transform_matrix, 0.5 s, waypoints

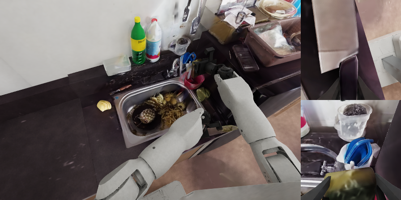R 668 -494 212, 92 -1 -38, -2 -100 -2, 56. L 325 -335 34, -12 -22 -97, -94 34 4, 23. Base. Head -24 58. Camera 178 30 831, 49 -22 -84, -40 -92 0
right matrix: 0.384 -0.018 0.923 0.668 -0.024 -1.000 -0.009 -0.494 0.923 -0.018 -0.384 0.212; gripper: 0.056
left matrix: -0.321 -0.940 -0.116 0.325 -0.915 0.339 -0.218 -0.335 0.245 0.036 -0.969 0.034; gripper: 0.023
base: 0.000 0.000 0.000
head: -0.419 1.007

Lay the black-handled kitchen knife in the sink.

right gripper: 0.051
left matrix: 0.026 -0.962 -0.272 0.460 -0.984 0.024 -0.179 -0.218 0.179 0.272 -0.945 0.045; gripper: 0.000
